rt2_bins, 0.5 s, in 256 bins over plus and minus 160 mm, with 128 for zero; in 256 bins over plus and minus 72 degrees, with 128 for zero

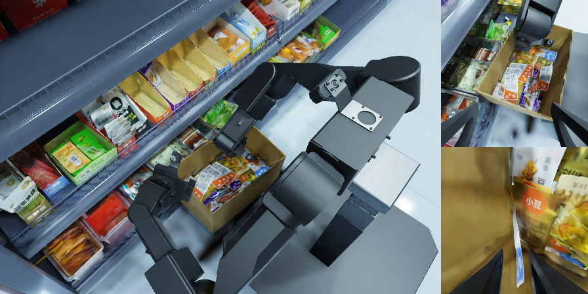R 379 -70 311, 1 -55 -84, 7 83 -55, 31. L 344 257 538, 21 -75 -63, -97 -26 -1, 84. Camera -86 559 1455, 38 -42 -83, -74 -67 0

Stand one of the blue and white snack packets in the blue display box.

0 131 128 128 128 127 128 197 128 128 128 128 128 128 42
